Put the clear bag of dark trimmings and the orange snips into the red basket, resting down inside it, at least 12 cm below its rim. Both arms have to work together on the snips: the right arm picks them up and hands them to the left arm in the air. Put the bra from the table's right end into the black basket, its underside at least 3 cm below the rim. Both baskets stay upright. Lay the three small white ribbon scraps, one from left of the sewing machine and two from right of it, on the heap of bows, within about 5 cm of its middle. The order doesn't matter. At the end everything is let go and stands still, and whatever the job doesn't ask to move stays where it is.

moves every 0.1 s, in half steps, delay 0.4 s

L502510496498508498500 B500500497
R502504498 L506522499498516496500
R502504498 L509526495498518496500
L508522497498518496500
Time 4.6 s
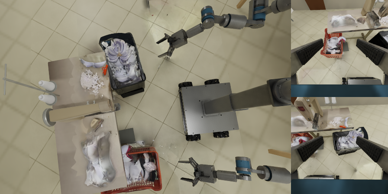C581 R519752368428569491490502599092e661701387 L552761172427568491490503599092e697702181 E500556

L508522499498518496500
L506524499496518496500
L508526497497518494500
L508522497499518494500
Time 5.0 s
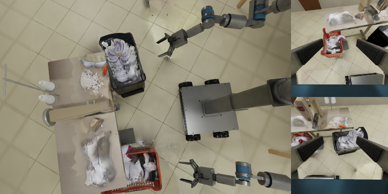C581 R520752368428569492490502600092e661701387 L553765170428570497501505600092e696700171 E500556

L506522497498518496500
L508526497498518496500
L510526497498518496500
L508522497498516496500
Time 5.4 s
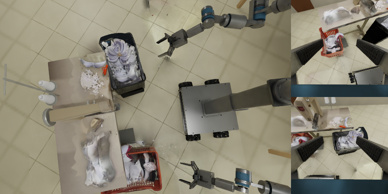C581 R520752368428569492490502600092e661701387 L555770168431572504514508599092e694696159 E500556

L508524499499518494500
L508524499499520494500
L509524495498518496500
L506524497498516496500
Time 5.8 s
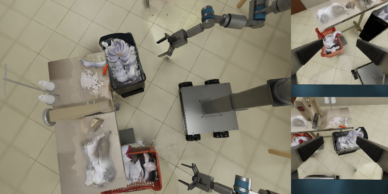C581 R520752368428569492490502600092e661701387 L556775166434575511527510596092e691690147 E500556

L508524499498516496500
L508524497496518496500
L509526495497518494500
L506522499499516494500
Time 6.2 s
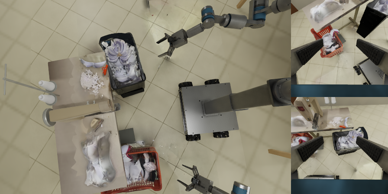C581 R520752368428569492490502600092e661701387 L557779164439577517539511591092e686683138 E500556

L506520499500514496500
L508524497499516494500
L508526497499518494500
L506522501500516496500
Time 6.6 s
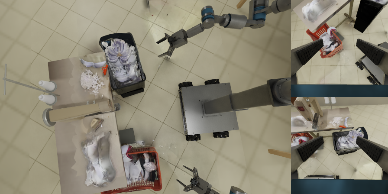C581 R520752368428569492490502600092e661701387 L559785161445580523553513584092e677675132 E500556

L508522505501514494500
L508524503499516494500
L508526501499516494500
L508524503501514494500
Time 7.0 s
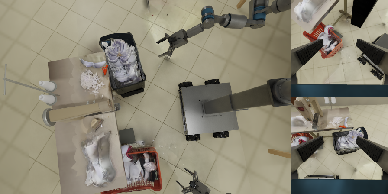C581 R520752368429569492490502600092e661701387 L560790158451583527564514576092e669670131 E500556

L508522505501516494500
L508524503499518494500
L506524503498518496500
L504522504500516496500
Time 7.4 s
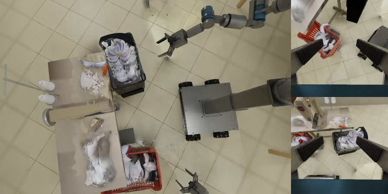C581 R520752368429569492490502600092e661701387 L562794156457585530572513568092e664672134 E500556

L504522504501514494500
L501520508499516494500
R500504502e494530501 L506530499496520496500e438502540
Re494530501 L506528497498518496500e444504539
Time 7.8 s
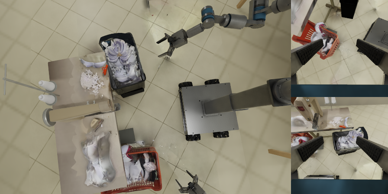C581 R520753368429569492490502600092e661701387 L564800153465588533581511557092e655673142 E500556

R500494500e490532499 L497520512500514496500
R500490500e488534499 L504528498496518496500
R502488500e486534501 L507530495496520496500
R502486500e484534500 L506526497494516497500
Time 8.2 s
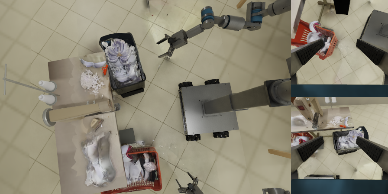C581 R520754368429570491490503599092e660707388 L566805151473590535589509545092e642674149 E500556

R500484500e482534500 L502518500500510496500
R500482500 L502516500503512494500
R500486500 L502522498501514494500
R502488502 L504524498500514496500
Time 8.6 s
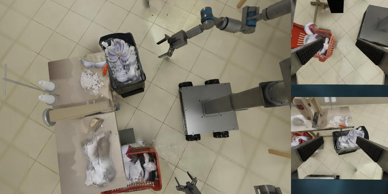C581 R520755368429570491490503599092e658716388 L567809151480591535594507535092e638679150 E500556

R502486500 L502522498500514496500
R502486500 L502520498498512496500
R502484500 L502518500498510496500
R502484500 L502516502500508498500
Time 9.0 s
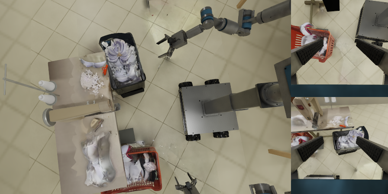C581 R520755368429570491490503599092e655723388 L567812150485592536596505527092e636684149 E500556

R502482500 L502512502500506498500
R502480500 L502512502500508498500
R500486502 L502514502498508498500
R502488500 L502512502500506498500
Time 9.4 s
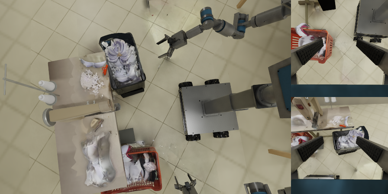C581 R520755368429570491490503600092e651731388 L568815148490593536598503519092e634689149 E500556

R500490500 L502512502500506498500
R500490500 L502510504500506498500
R500494500 L500512504500506498500
R502492500 L502510504
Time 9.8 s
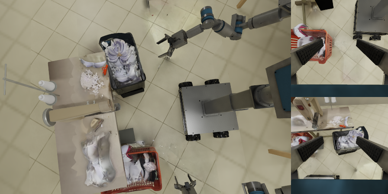C581 R520754368429570491490502600092e649734387 L569816147492593535599503515092e633691149 E500556

R500492500 L502512502498506500500
R500490500 L502510502498506500500
R500490500 L502510502500506498500
R502494500 L502510504500506498500
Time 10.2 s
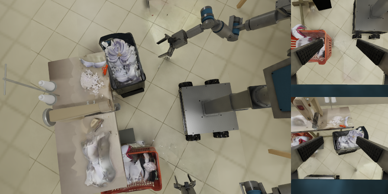C581 R520754368429570491490503600092e645737387 L569818147495593535599501512092e632694148 E500556

L502512504500506498500
R500496500 L502510504500506498500
R498494500 L500508504
R500492500 L500504504
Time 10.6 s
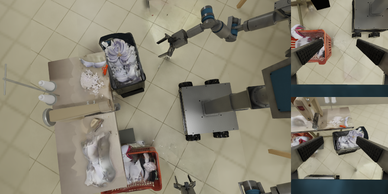C581 R520753368429570491490502600092e644739387 L569819146496594534600501508092e632696148 E500556

R502494500 L500504504
R500496500 L499504506
L499504506
L499504506
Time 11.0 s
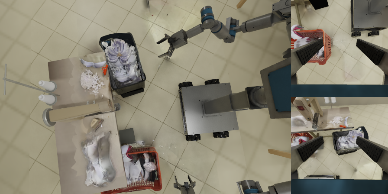C581 R520754368429570491490502600092e642741387 L570820145498594534600500506092e631698148 E500556

L500504504
hold
hold
hold
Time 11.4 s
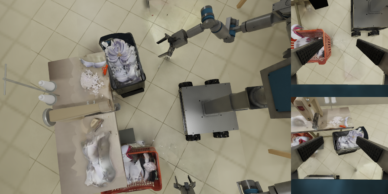C581 R520753368429570491490502600092e642741387 L570820145498594534600500506092e631698148 E500556

hold
B505501497
B510502493
B514503491
B518504488
B519505487
B520506487
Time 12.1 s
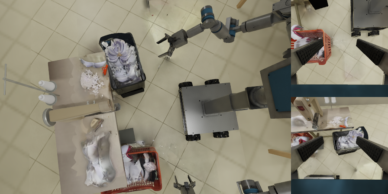C581 R520753368429570491490502600092e642741387 L570820145498594534600500506092e631698149 E500556

B520506487
B520506487
B520506487
B520506487
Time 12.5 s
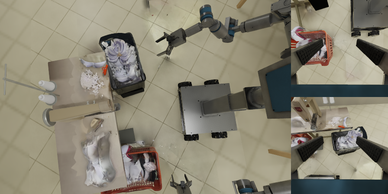C581 R518753371429570493493502600092e640741387 L563820147499594534600500503092e624698149 E500556

B519506487
B519506487
B519506487
B519506487
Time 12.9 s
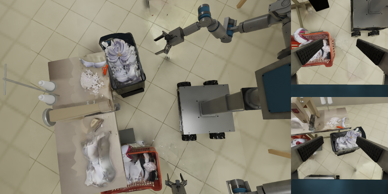C581 R515753374428570495495502600092e637741387 L554820149499594534600500501092e616698149 E500556

B520506487
B520506487
B520507487
B520507487
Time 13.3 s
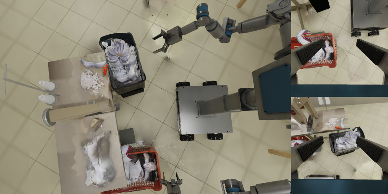C581 R512753376428570496497502600092e635741387 L546820151500594534600500499092e607698150 E500556

B519507487
B519506487
B519506487
B519506487
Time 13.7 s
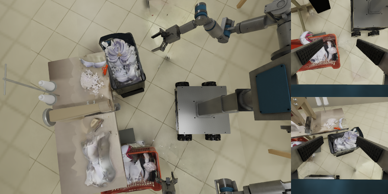C581 R510753379428570498500502600092e633741387 L539820153501594534600500496092e600698150 E500556

B520506487
B520506486
B520506486
B520507486
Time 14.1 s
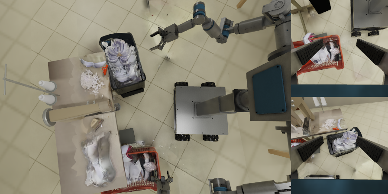C581 R507753382428570500502502600092e630741386 L530820155502594534600500494092e591698151 E500556

B519507487
B519507487
B519507487
B519506487
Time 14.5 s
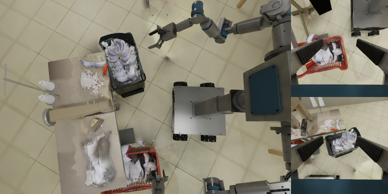C581 R504753385428570502505502600092e627741386 L522820157503594534600500491092e583698152 E500556

B519506487
B519506487
B520506486
B520506486
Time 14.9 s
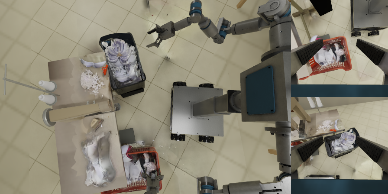C581 R502753387428570503507502600092e625741386 L515820160503594534599500489092e575698152 E500556

B520507487
B519507487
B519507487
B519506487
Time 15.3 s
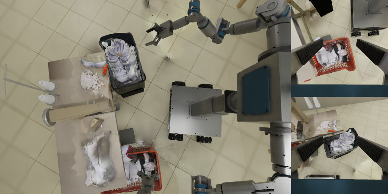C581 R500753391428570505510502599092e622741386 L506820163504594533599500486092e566698154 E500556

B519506487
B519506487
B519506487
B519506487
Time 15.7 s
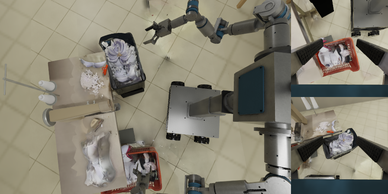C581 R497753393429570507512502599092e620741386 L499820165505594533599500484092e559698155 E500556

B519506487
B519506487
B520505487
B520505487
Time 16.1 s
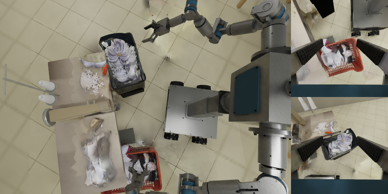C581 R495753397429570509515502599092e618741386 L490820169506594533598500482092e550698157 E500556

B520505487
B520505487
B520504486
B520504486
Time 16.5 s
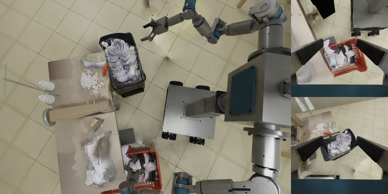C581 R493753400429570511517502599092e615741386 L482820172507594533598500479092e542698159 E500556

B520504487
B520503487
B520503487
B520502487
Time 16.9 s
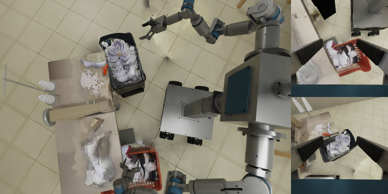C581 R491753402429570512519502598092e613741386 L475820174508594533597500477092e535698160 E500556

B520502487
B520502487
B520502487
B520502487
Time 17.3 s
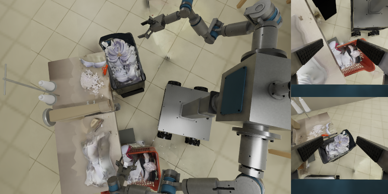C581 R489753405430570514522502598092e610741386 L467820178508594533597500474092e526698162 E500556

B520502487
B521502486
B521502486
B521502487
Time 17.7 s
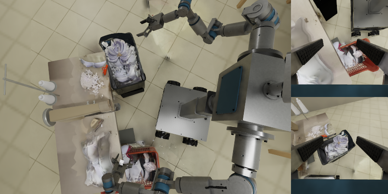C581 R487753408430570516524502597092e608741386 L460820182509594532596500472092e519698164 E500556

B521501487
B521501487
B520501487
B520502487
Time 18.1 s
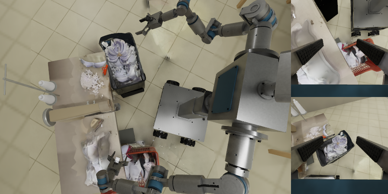C581 R485753412430570518527502596092e606741386 L452820186510594532595500470092e510698167 E500556

B520502487
B521502487
B521502487
B521502486
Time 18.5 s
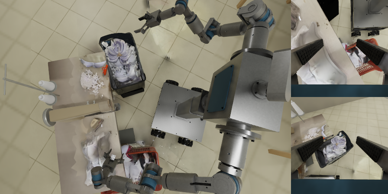C581 R483753415431570519529502596092e603741387 L445820190511594532594500467092e503698170 E500556

B521502486
B521502486
B521502487
B521502487
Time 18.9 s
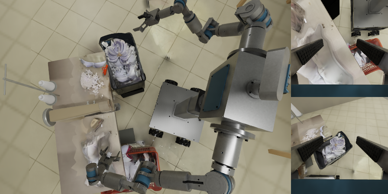C581 R482753418431570521531502595092e601741387 L439820194511594532594500465092e496698173 E500556

B520502487
B520502487
B520502487
B521502487
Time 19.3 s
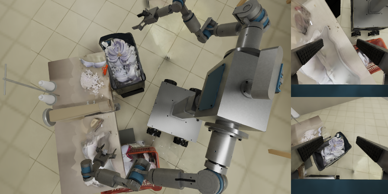C581 R480753422432570523534502594092e598741388 L431820200512594531593500463092e487698176 E500556

B521502487
B521502487
B521502487
B521502487
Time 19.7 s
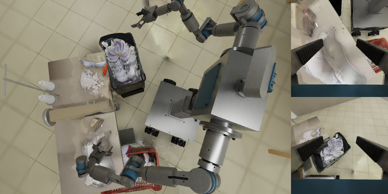C581 R479753425432570524536502593092e596741388 L425820204513594531592500461092e481698179 E500556

B521502487
B521502487
B521502486
B521503487
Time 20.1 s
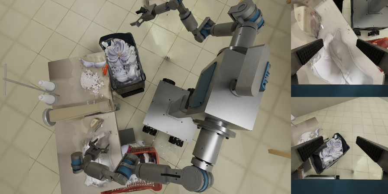C581 R477753429433570526538502592092e594741389 L417820209514594531591500458092e472698183 E500556

B520503487
B520503487
B520502487
B521502487
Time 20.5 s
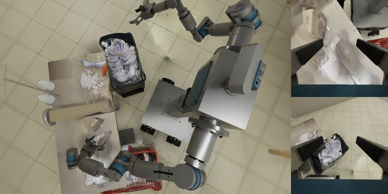C581 R476753432434570527540502592092e592741389 L411820214515594530590500456092e466698186 E500556

B521502486
B521502486
B521502486
B521502487
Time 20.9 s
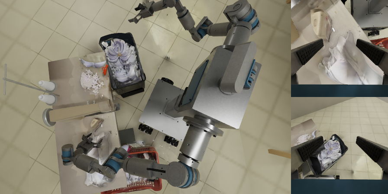C581 R475753436434570529543502590092e589741390 L404820219515594530589500454092e458698191 E500556

B521502487
B521503487
B521503487
B521503487
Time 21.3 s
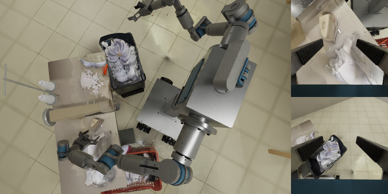C581 R474753440435570531545502589092e587741391 L397820225516594530587500451092e451698195 E500556

B521502487
B516501490
B511500494
B506500496
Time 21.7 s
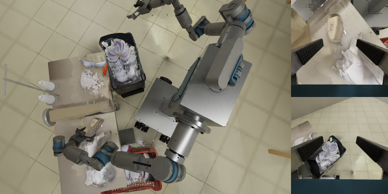C581 R473753444436570532547502588092e585741392 L391820230517594529586500449092e444698199 E500556

hold
hold
hold
hold
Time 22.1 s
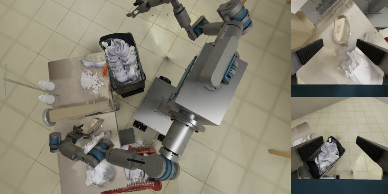C581 R472753446437570534549502587092e583741393 L386820235517594529585500448092e438698202 E500556

hold
L506508506
L512516514499502498500
L516520516
L515518515500504500500
L513520511
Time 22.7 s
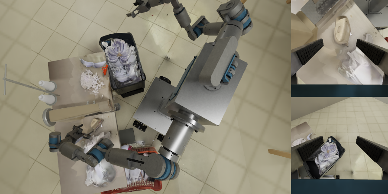C581 R472753447437570534549502587092e583741393 L386821235518594529585500447092e438698203 E500556

L510524510
L510526510
L508524510
L507526508
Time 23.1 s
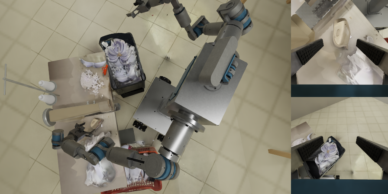C581 R472753447437570534549502587092e583741393 L389823238519594529584500446092e439700205 E500556

Re483522510 L507528508
L505530509
L505526509
R500494500 L505526509
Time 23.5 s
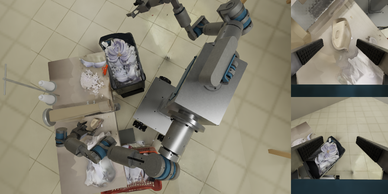C581 R472753446437570534549502587092e583742393 L391829241518594528584500445092e440703206 E500556

R500494500 L505530509
R502494499 L507528508
L506528506
R500494500 L504526507
